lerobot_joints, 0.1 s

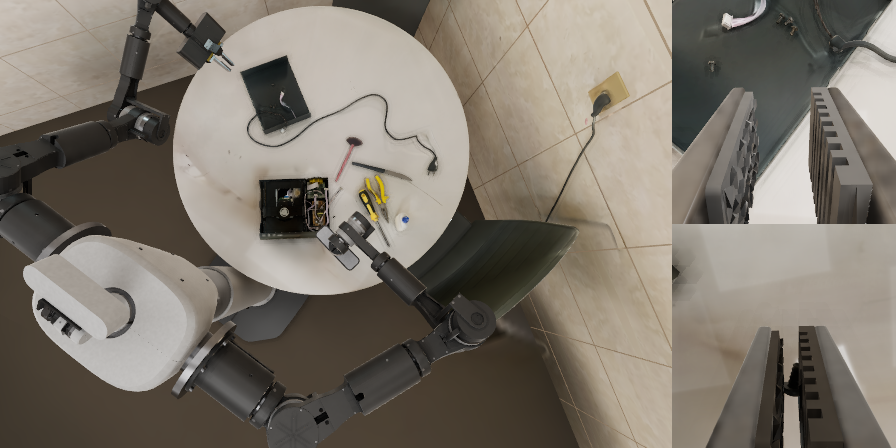R joints -11 64 -13 -104 76 75 91, 353 -257 76, -1 1 -100, -18 -98 0, 5. L joints -131 -89 78 -71 -41 111 80, 629 368 139, 5 -71 -71, -100 -7 -1, 15. Camera 298 -293 1338, 10 7 -99, 58 -81 0
{"right_j1.pos": -10.6, "right_j2.pos": 63.6, "right_j3.pos": -12.8, "right_j4.pos": -104.2, "right_j5.pos": 76.4, "right_j6.pos": 75.3, "right_j7.pos": 90.9, "right_grip.pos": 6, "left_j1.pos": -130.9, "left_j2.pos": -88.8, "left_j3.pos": 77.7, "left_j4.pos": -71.5, "left_j5.pos": -41.0, "left_j6.pos": 110.9, "left_j7.pos": 80.1, "left_grip.pos": 19}

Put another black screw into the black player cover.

{"right_j1.pos": -10.6, "right_j2.pos": 63.5, "right_j3.pos": -12.8, "right_j4.pos": -104.2, "right_j5.pos": 76.4, "right_j6.pos": 75.3, "right_j7.pos": 90.9, "right_grip.pos": 0, "left_j1.pos": -130.9, "left_j2.pos": -88.8, "left_j3.pos": 77.7, "left_j4.pos": -71.5, "left_j5.pos": -41.0, "left_j6.pos": 110.9, "left_j7.pos": 80.1, "left_grip.pos": 19}
